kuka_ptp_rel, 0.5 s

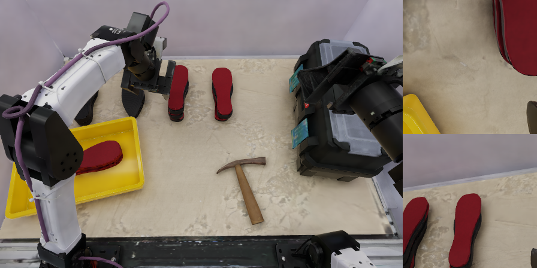R joints 9 47 60 -19 -1 17, 301 -243 376, 98 17 -12, 12 -95 -29, 90. L joints -21 123 116 -58 -6 -9, 458 143 142, 41 -6 -91, -19 -98 -2, 90. Camera 0 -7 694, 49 -1 -87, -1 -100 0

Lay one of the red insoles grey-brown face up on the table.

L: PTP_REL {A1 5.18, A2 -9.30, A3 -13.95, A4 2.15, A5 4.64, A6 13.59}
L: GRIP(90.4)
